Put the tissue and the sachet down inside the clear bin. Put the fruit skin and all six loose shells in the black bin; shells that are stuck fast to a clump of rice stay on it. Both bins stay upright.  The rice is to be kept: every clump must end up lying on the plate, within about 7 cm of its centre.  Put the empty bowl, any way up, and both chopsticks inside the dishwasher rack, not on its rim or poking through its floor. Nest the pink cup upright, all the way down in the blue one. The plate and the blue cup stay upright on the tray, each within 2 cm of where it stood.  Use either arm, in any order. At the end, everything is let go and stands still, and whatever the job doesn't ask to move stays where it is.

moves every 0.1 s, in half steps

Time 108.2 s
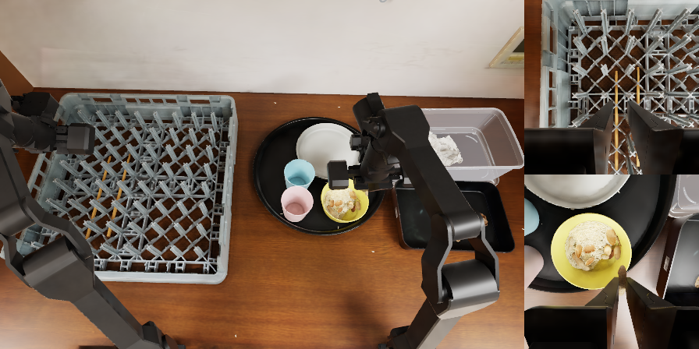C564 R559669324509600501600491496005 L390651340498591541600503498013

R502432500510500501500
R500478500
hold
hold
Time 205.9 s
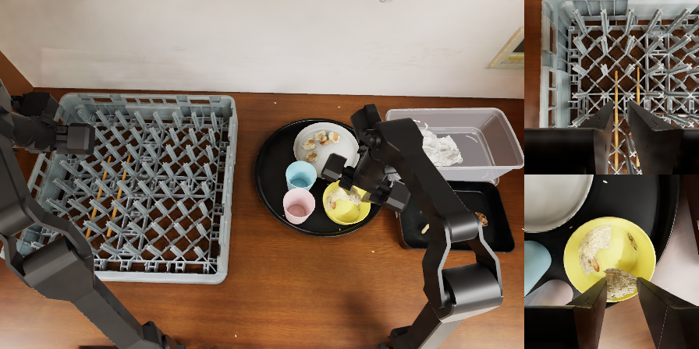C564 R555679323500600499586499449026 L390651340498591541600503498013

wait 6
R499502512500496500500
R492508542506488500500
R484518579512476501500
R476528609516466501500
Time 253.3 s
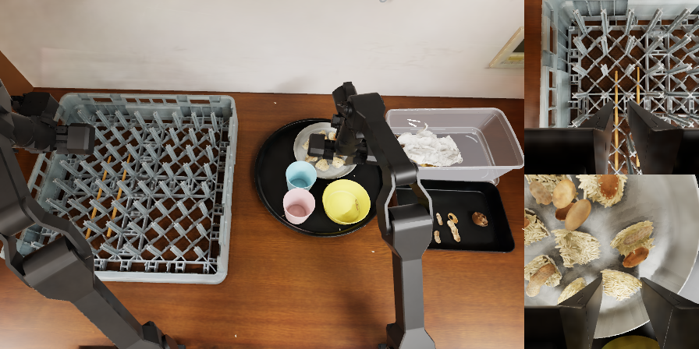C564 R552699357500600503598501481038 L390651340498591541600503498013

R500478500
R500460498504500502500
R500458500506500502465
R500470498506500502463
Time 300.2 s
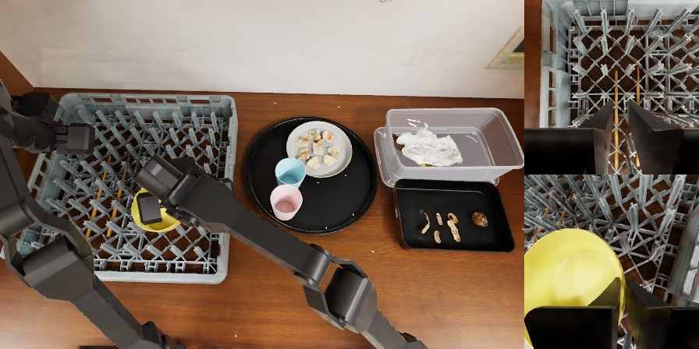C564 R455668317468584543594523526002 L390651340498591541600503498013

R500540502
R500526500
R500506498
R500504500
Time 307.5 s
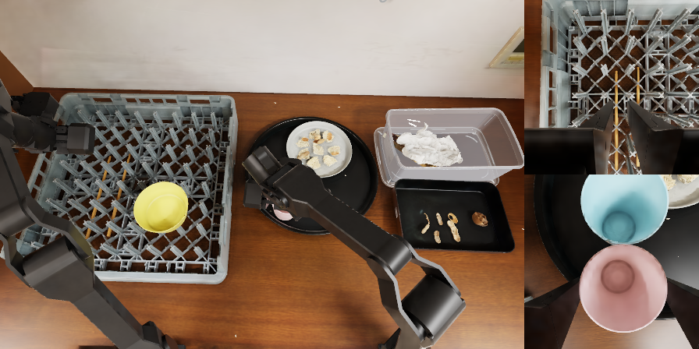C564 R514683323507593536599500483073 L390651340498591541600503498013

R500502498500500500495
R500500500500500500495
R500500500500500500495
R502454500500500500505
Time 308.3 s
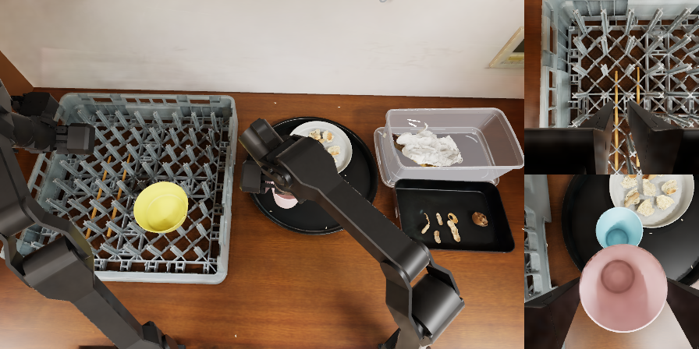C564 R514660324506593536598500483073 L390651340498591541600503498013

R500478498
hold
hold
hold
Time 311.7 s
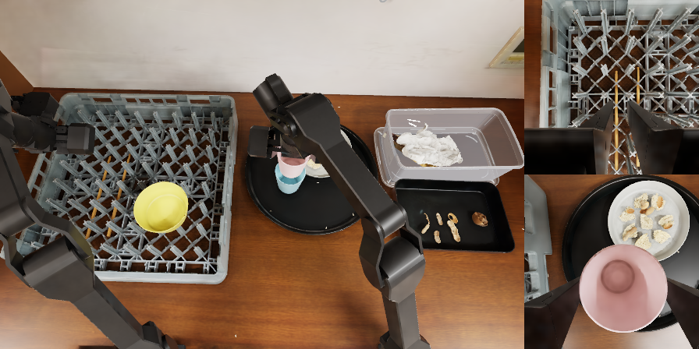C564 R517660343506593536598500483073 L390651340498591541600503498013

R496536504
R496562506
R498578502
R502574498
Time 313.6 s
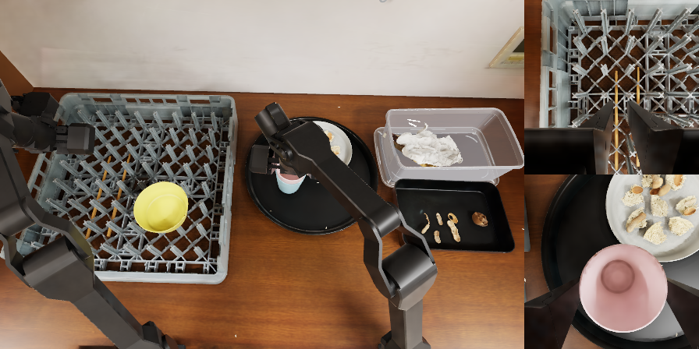C564 R517678342506593536599500483073 L390651340498591541600503498013

R500510500
R500512500
R500512500
R500512500
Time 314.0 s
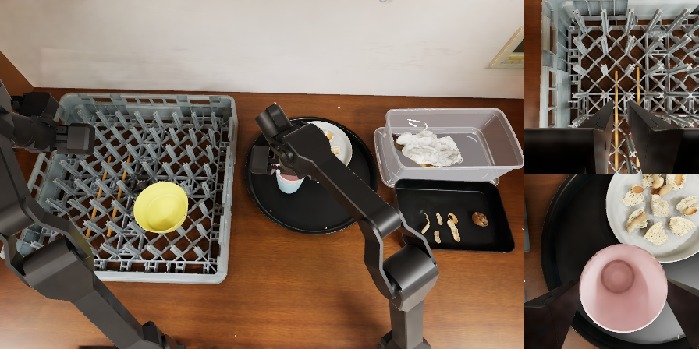C564 R517678342506593536598501483073 L390651340498591541600503498013

R500500500
R500500500500500500500
hold
hold
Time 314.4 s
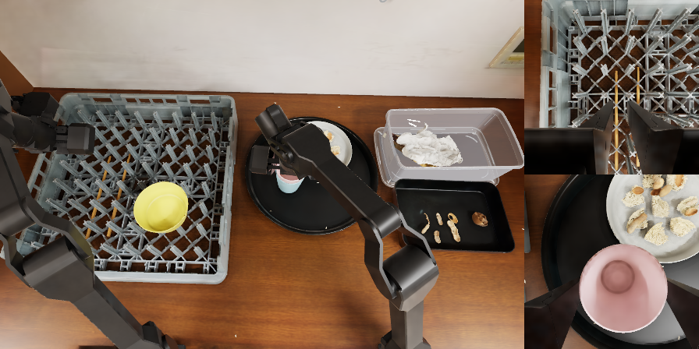C564 R517678343506593537598501483073 L390651340498591541600503498013

hold
R500504498
R502506500
R500510498
R502508498
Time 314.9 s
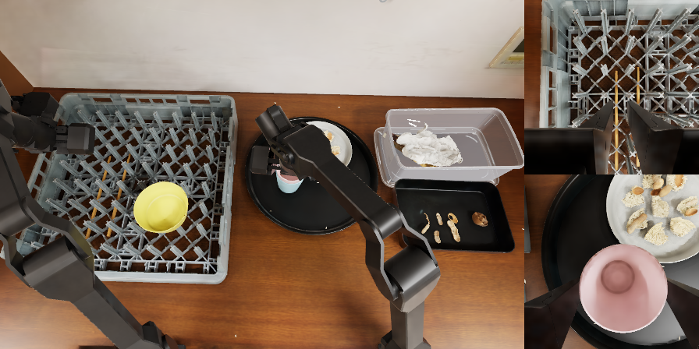C564 R517678343505593537598501483073 L390651340498591541600503498013

R502506498
R500504498
R500504498
R500506498
R500504498
R500506498
R502504500
R500506498
R500504500
R500506498
R500506498
R502506500
R502506500
R500504498
hold
R502504498
R500504498
R500504500
R500506498
R500504498500500500514
R500506498498500500513
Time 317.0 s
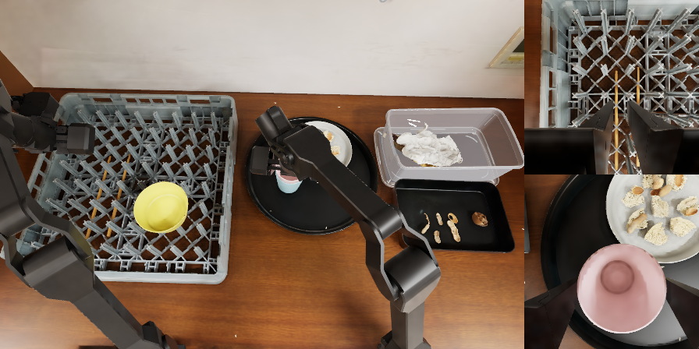C564 R517680342506593537598501483082 L390651340498591541600503498013

R502506500498500500509
R500496502
R500496502
hold
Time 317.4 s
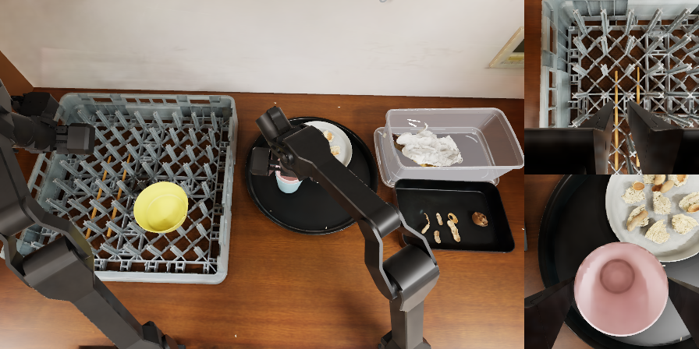C564 R517680342505593536598501482086 L390651340498591541600503498013

hold
R500468500
R502440498
R500412500510500503500
R500402500516500507500
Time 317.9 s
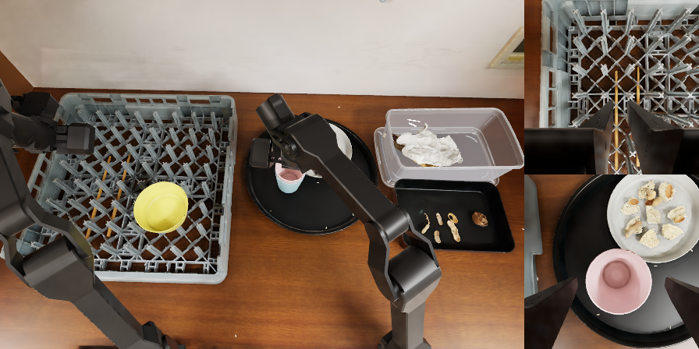C564 R517668343504592540598503483086 L390651340498591541600503498013

R500398500521500511500
R500396498523500511500
R500398500523500511500
R500398500521500511500
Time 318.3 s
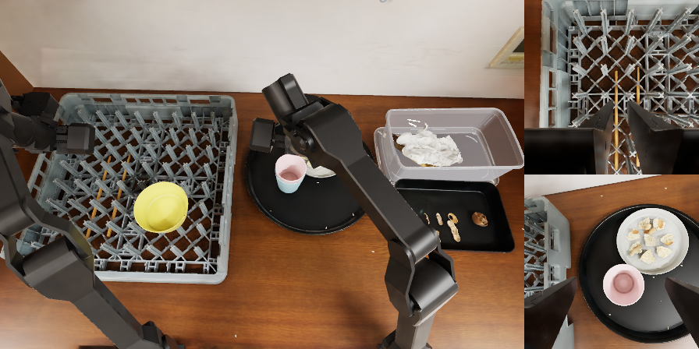C564 R517647343497585553598513484086 L390651340498591541600503498013

R500400500521500511500
R500400498521500511500
R500438500512500507500
R502482500
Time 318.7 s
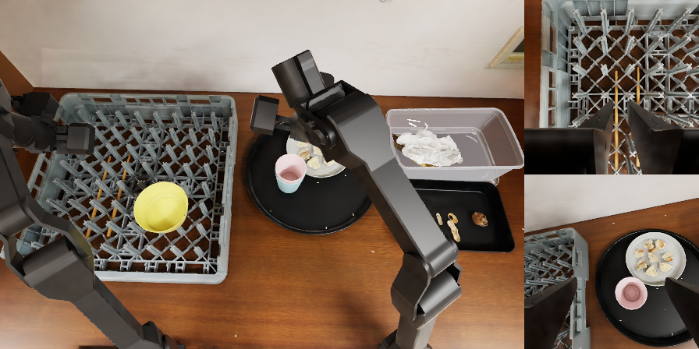C564 R517631344492578562597521486086 L390651340498591541600503498013

hold
R500504500
hold
hold
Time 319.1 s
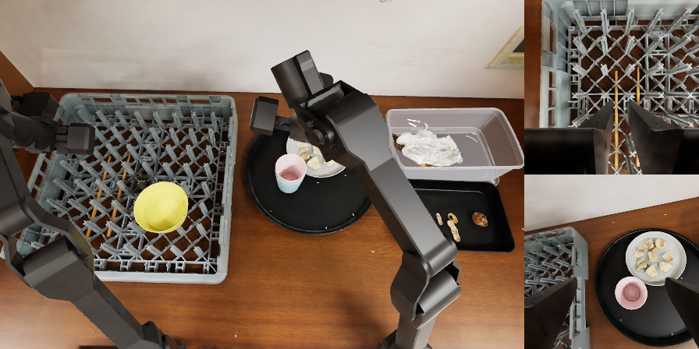C564 R516631344492578562597521486086 L390651340498591541600503498013

hold
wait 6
R504512504498500498500
R517544511490500495500
R537586518479500489500
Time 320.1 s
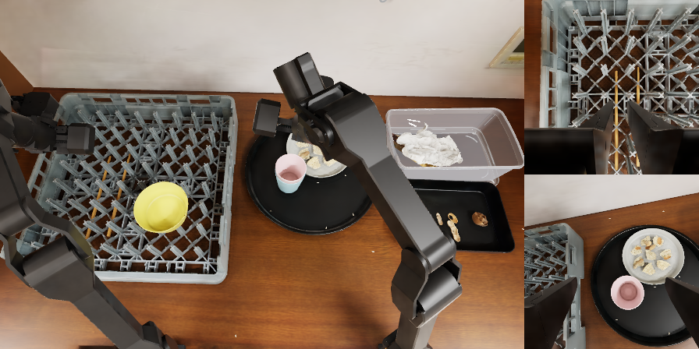C564 R519637345494581558597518485086 L390651340498591541600503498013

R559624521469502486500
R577654512459502486500
R590668497455502488500
R595670477454502492500
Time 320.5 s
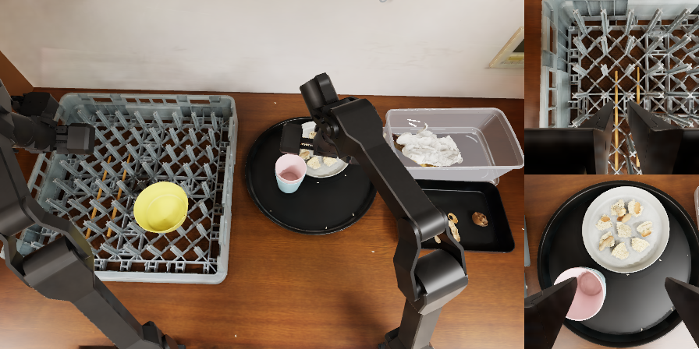C564 R535667345502594533598505480086 L390651340498591541600503498013

R594664459454502496500
R587646445456504502500
R573620442462504504500
R553588447470504504500
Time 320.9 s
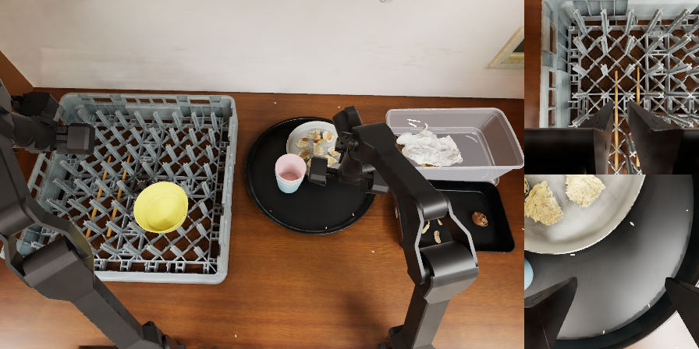C564 R552694334502600505597500477086 L390651340498591541600503498013

R530552464482502503500
R511520485494500502500
R504504498
hold
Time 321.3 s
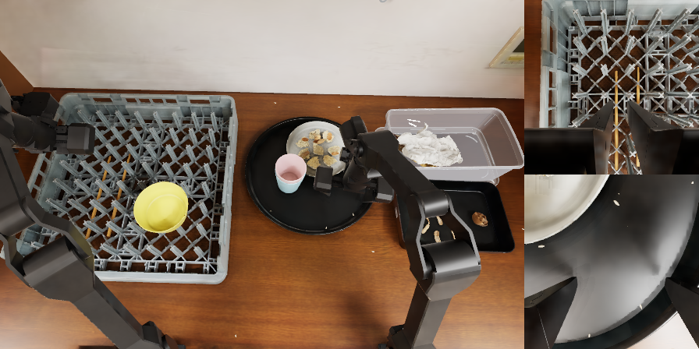C564 R555699331501600500597499476086 L390651340498591541600503498013

hold
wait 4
R500508500
R500520500
R500524498
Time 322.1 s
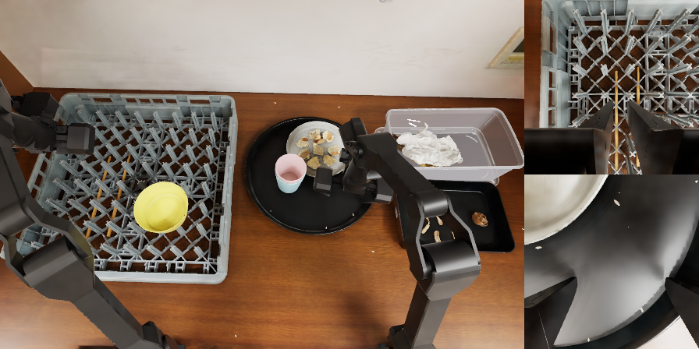C564 R555700331501600501597500476086 L390651340498591541600503498013

R500514500
hold
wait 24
R506504500
R508504500498498500500
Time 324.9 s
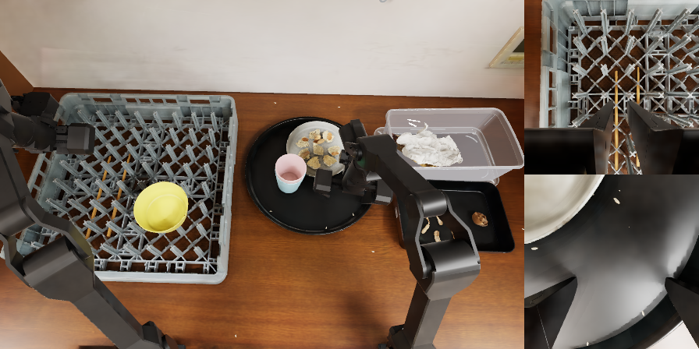C564 R555701331500600501597500476086 L390651340498591541600503498013

R510502499
R510502499500496500500
R510504499
R510504499
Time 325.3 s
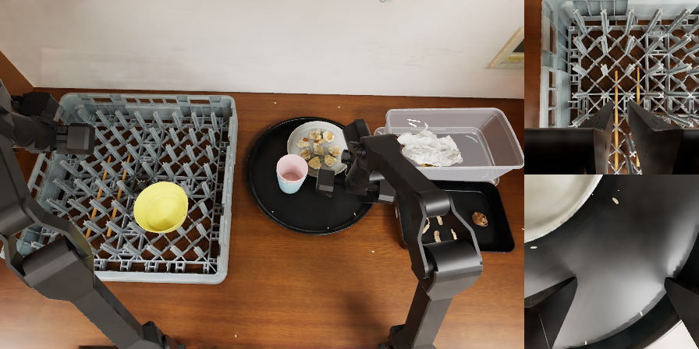C564 R556701331499600501598501478086 L390651340498591541600503498013

R512504499498498498500
R512504499
R508504498
R510502497500498500500
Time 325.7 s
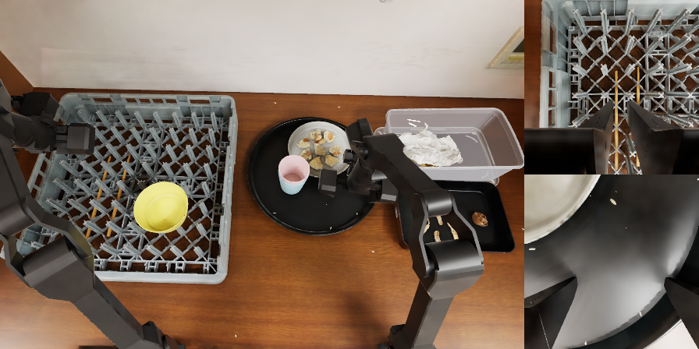C564 R558701331500600501598500480086 L390651340498591541600503498013

R510504499
R512506497
R512504497498498498500
R508504498
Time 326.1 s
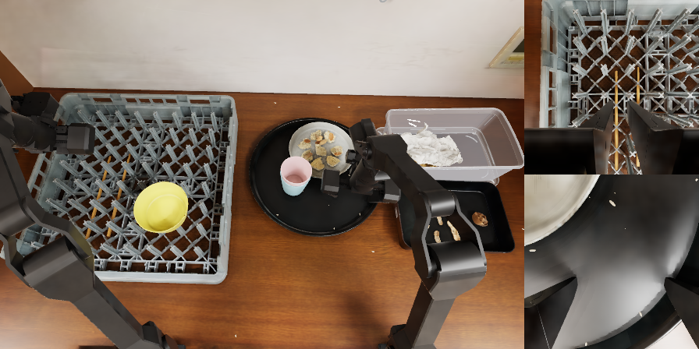C564 R559701331500600501598501481086 L390651340498591541600503498013

R504502500
R502504498
R502504498
R502504500
R502504500
hold
hold
R502504498
R502504498
R502502500
R502502498
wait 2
R502484498
R500464498
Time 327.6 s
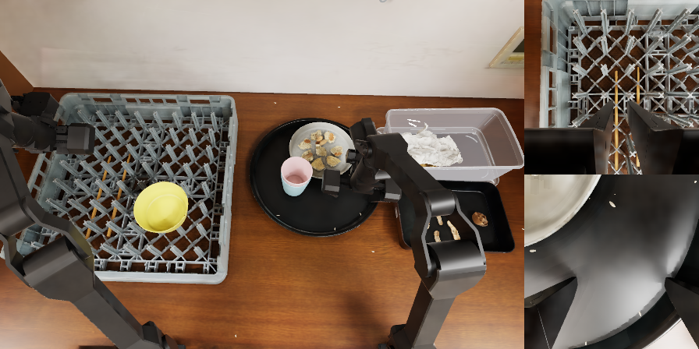C564 R560700331500600500598500482086 L390651340498591541600503498013

R498450500
R496446500
R504436498516498499500
R512424495530496498500
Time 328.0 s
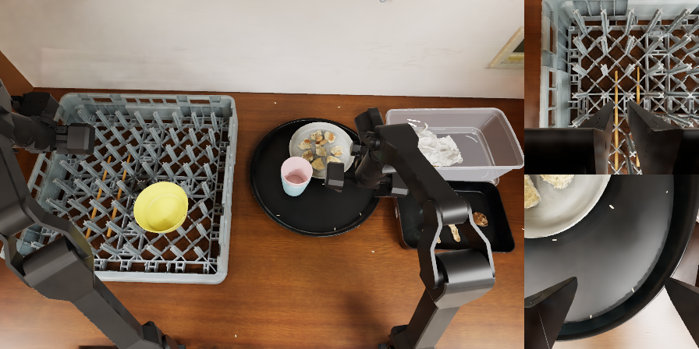C564 R560688330501600506598501482086 L390651340498591541600503498013

R516418491536494498500
R516418491536494496500
R514418491536494496500
R514418491538494498500
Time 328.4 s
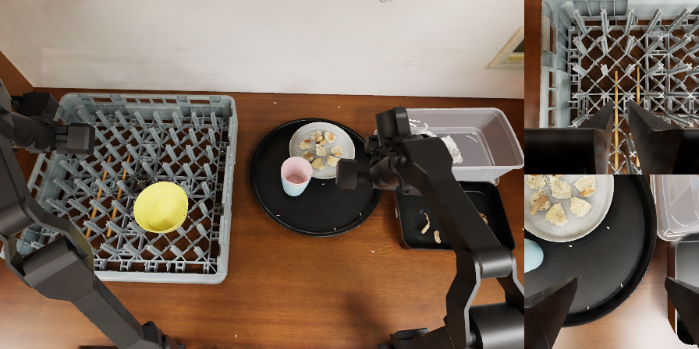C564 R563672329501595531599503487086 L390651340498591541600503498013

R515418489538494498500
R513418489536494496500
R516416491536494496500
R516416491536494498500
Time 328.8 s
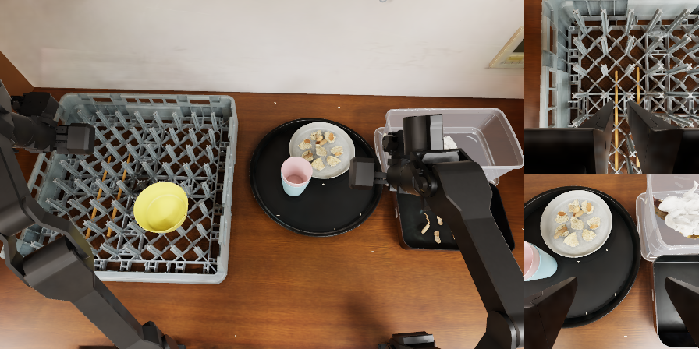C564 R566655328501584554600504492086 L390651340498591541600503498013

R515416489538494498500
R513416487536494498500
R513418489536496496500
R511418489536494496500
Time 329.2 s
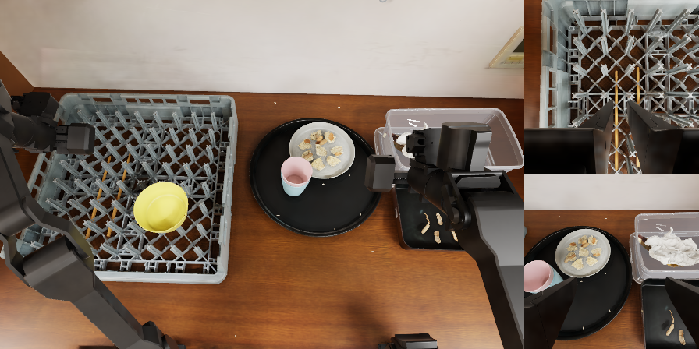C564 R569639326500568573600504496086 L390651340498591541600503498013

R508450494522496499500
R504482498508498500500
hold
hold
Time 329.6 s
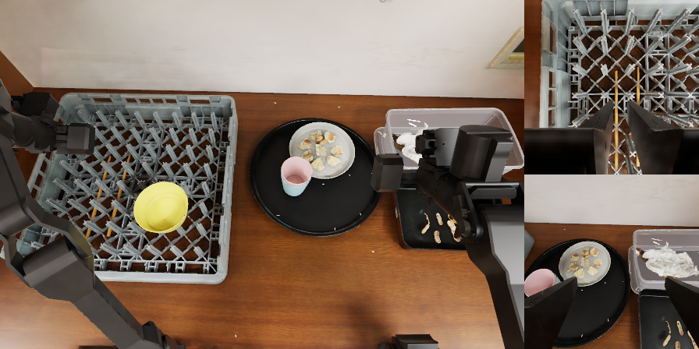C564 R570635326498563578600504499086 L390651340498591541600503498013

hold
hold
hold
hold
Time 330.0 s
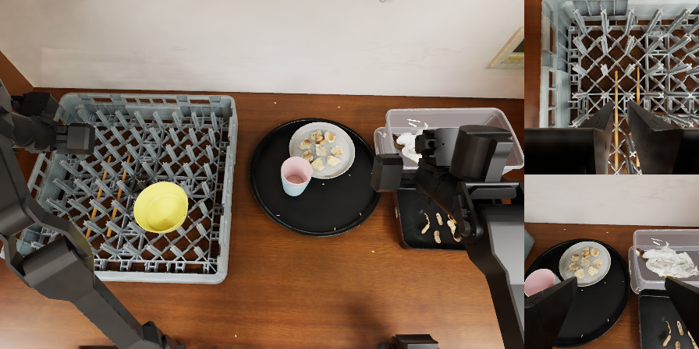C564 R570635326498563578600504499086 L390651340498591541600503498013

hold
hold
hold
hold
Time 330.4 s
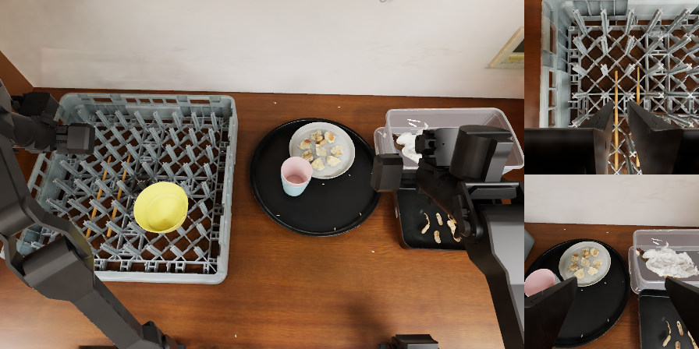C564 R570635326498563578600504499086 L390651340498591541600503498013

hold
hold
hold
hold
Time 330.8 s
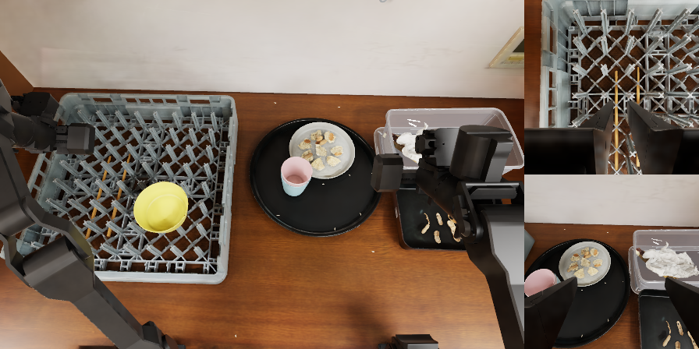C564 R570635326498563578600504499086 L390651340498591541600503498013

hold
hold
hold
hold
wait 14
done
